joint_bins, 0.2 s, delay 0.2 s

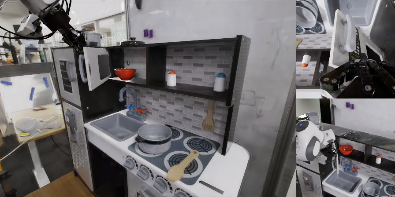R joints -3 -31 11 -156 -4 162 16, 498 53 330, 62 -4 -78, 8 100 2, 0. Camera 191 -476 327, 75 59 -29, 62 -79 -1

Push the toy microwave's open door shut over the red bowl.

126 141 123 133 126 144 123 1
